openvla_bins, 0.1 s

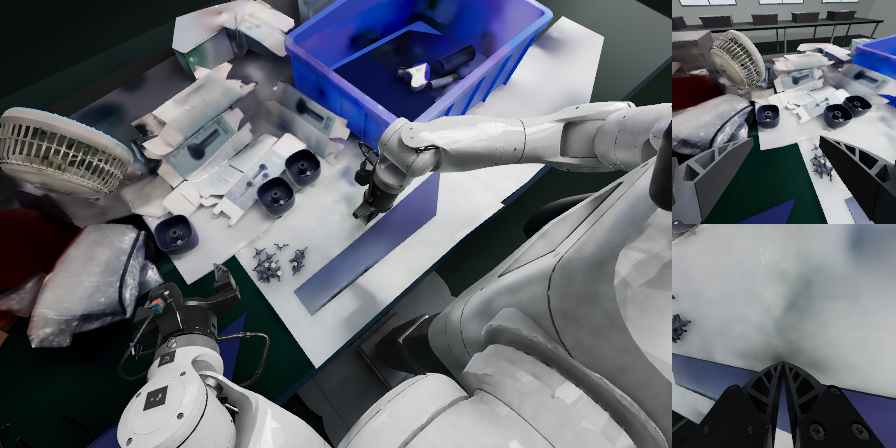R 79 0 795, -26 56 79, 71 -44 55, 0. L -245 96 531, -35 -44 83, 91 -39 18, 90. Camera 746, 0 -39 -92

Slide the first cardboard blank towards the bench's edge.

131 131 127 125 125 129 0 128 128 128 128 128 128 255
